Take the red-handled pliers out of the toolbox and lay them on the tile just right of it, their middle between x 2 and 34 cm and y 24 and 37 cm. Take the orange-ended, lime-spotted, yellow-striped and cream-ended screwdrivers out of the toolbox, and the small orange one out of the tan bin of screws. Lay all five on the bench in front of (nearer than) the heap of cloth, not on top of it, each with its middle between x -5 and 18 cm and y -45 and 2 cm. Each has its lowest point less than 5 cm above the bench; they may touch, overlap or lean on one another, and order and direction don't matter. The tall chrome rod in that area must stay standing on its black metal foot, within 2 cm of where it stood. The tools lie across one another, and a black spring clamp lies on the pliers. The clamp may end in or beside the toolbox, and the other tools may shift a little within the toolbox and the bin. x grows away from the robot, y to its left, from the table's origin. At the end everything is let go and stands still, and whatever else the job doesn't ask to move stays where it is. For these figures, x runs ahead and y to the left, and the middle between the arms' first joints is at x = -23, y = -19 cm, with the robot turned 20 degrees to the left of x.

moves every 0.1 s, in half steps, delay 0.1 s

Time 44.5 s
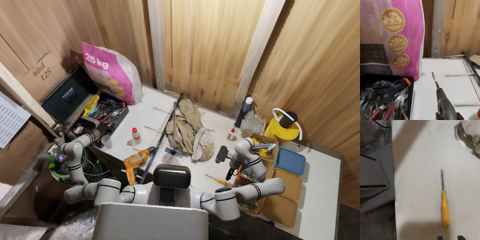C559 R575815343493598484544517588027e605750313 L416779411535562570583514446023e387763314

L689476418516612562490e449400541
L654510382510608557490e458396536
L609530364503596552490e468400531
L565538368497578541490e479410523
L532534393494558531490e488428514
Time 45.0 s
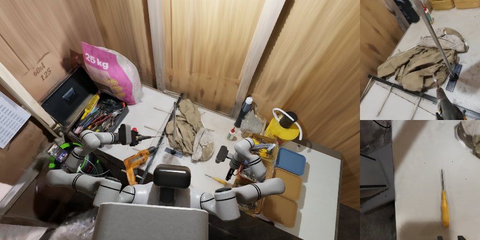C559 R575815343493598484544517588027e605750313 L453782380551580531493540409023e377742322

L510520436494532519490e493454509
L501504478499512506490e498482502
hold
hold
hold
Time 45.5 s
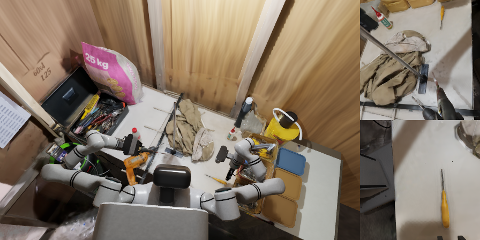C559 R575815343493598484544517588027e605750313 L454784372549584522477537410023e376735324

hold
L508502501499500496490e500506500
L527508502494502489490e505520505
L553518503489506475490e514542512
L579524505483508464490e522562517
L598534505478506457490e533576522
L613544503478508455490e546586524
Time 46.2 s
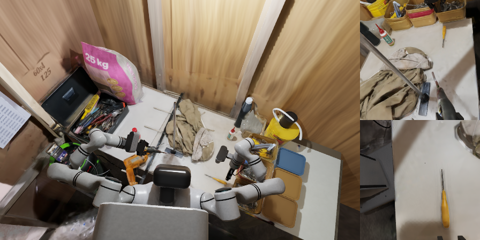C559 R575815343493598484544517588027e605750313 L468790374568573511481532407023e381746327

L624558495476508455490e558592524
L633574484476506459490e570592523
L639588467477506465490e579588518
L640598449478510473490e589580514
L638600429481512480490e592572510
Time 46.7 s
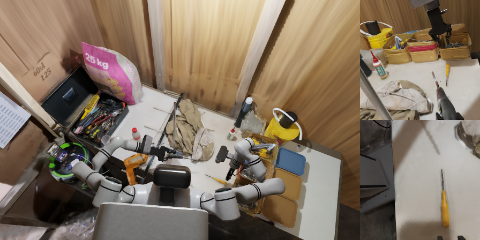C559 R575815343493598484544517588027e605750313 L500812369588548494483520403023e397766331

L628596414486512486490e589560502
L613586408491514491490e580548497
L591570413494512497490e570534497
L569548428496510499490e554524495
L540528454498508498490e534514497
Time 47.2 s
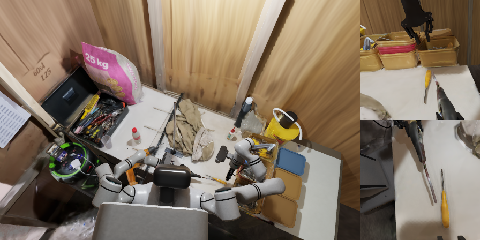C559 R575815343493598484544517588027e605750313 L525834349589542482474514405023e414778331

L518508481e514504500
L507498493
L503498496
L503498496
L503498496
L503498496
L501498496
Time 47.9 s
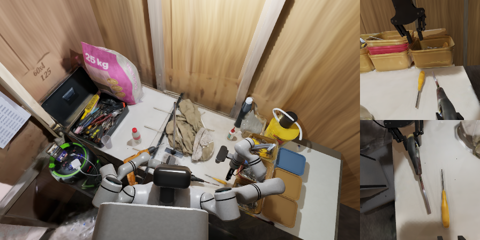C559 R575815343493598484544517588027e605750313 L527835347589542480472514405023e418779331

hold
hold
L500504500
L500506500
L500506500
L502506500
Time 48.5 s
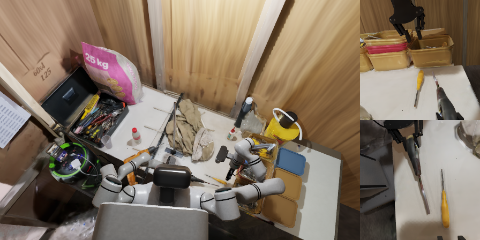C559 R575815343493598484544517588027e605750313 L527836346589542480472514405023e418779331

L500506502
L500504502
L500504502
L502504500e497496508
L502504502e497494510
